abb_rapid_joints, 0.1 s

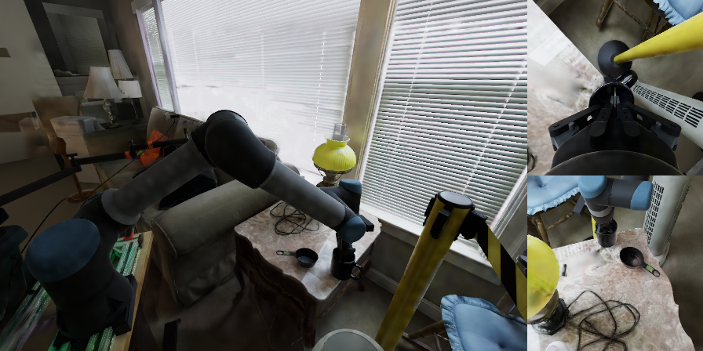R joints -189 -31 69 -125 -104 11, 761 -48 86, -10 -22 -97, -33 -91 24, 3. Camera 258 -466 732, 34 82 -45, 92 -39 0
MoveAbsJ [-189.4,-31.0,69.1,-124.8,-103.5,11.1], vmax, fine, tool0;
g_MoveTo 2.5;

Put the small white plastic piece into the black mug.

MoveAbsJ [-188.4,-36.0,72.0,-126.5,-102.9,11.6], vmax, fine, tool0;
g_MoveTo 24.6;
